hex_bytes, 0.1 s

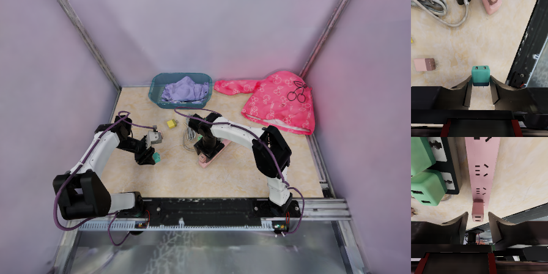R -32 789 338, -2 100 1, 72 2 -69, 54. L -265 748 315, 62 79 5, 30 -18 -94, 41. Camera 856, -3 87 49, 100 3 0

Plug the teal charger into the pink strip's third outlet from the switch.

8037FF7967F880080054F8A280785C7AC866802B18
